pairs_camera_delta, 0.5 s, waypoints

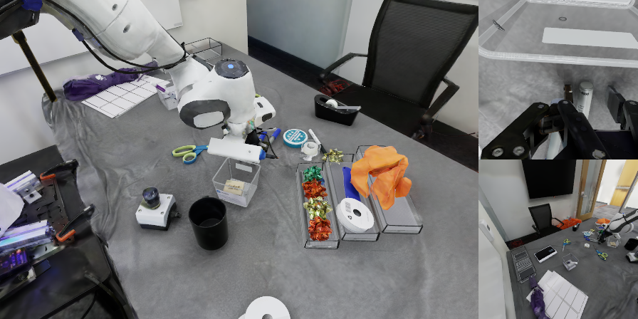R 27 0 893, 13 55 82, -93 -21 29, 40. Camera 617, -5 -74 -68

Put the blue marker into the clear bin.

position x=+0 y=-5 z=+4 rotation rx=+5.0 ry=+1.1 rz=-2.2 grip=-1
